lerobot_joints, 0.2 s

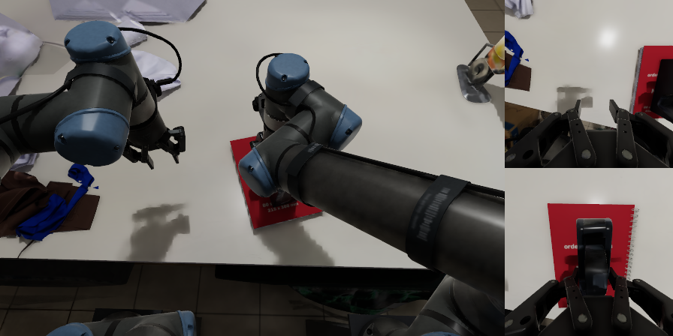R joints -46 -102 -113 -55 90 26, 458 -50 100, 0 0 -100, 29 -96 0, 56. L joints -82 -79 -120 -73 90 -10, 391 220 195, -4 -1 -100, 28 -96 0, 53. Camera 87 4 744, 47 1 -88, 2 -100 0
{"right_j1.pos": -46.1, "right_j2.pos": -102.0, "right_j3.pos": -113.1, "right_j4.pos": -54.9, "right_j5.pos": 90.2, "right_j6.pos": 26.3, "right_grip.pos": 64, "left_j1.pos": -82.4, "left_j2.pos": -78.9, "left_j3.pos": -120.1, "left_j4.pos": -73.3, "left_j5.pos": 89.7, "left_j6.pos": -9.5, "left_grip.pos": 61}

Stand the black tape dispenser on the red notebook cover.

{"right_j1.pos": -46.0, "right_j2.pos": -102.4, "right_j3.pos": -113.3, "right_j4.pos": -54.5, "right_j5.pos": 90.2, "right_j6.pos": 26.3, "right_grip.pos": 17, "left_j1.pos": -82.4, "left_j2.pos": -78.9, "left_j3.pos": -120.1, "left_j4.pos": -73.3, "left_j5.pos": 89.7, "left_j6.pos": -9.5, "left_grip.pos": 62}
